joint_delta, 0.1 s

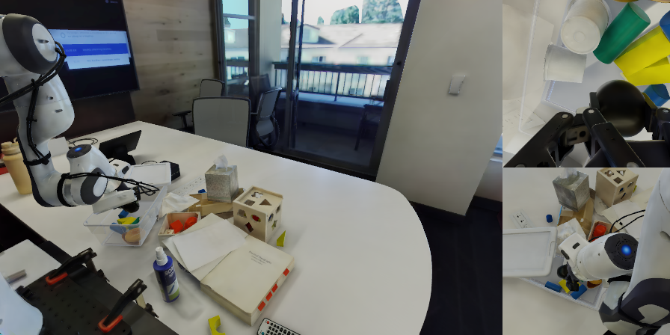R joints 41 52 -4 -128 11 205 -24, 489 316 81, 41 17 -90, -73 65 -21, 42. Camera 8 -525 666, 77 45 -45, 50 -87 -1

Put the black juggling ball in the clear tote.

R492563498566499513502460
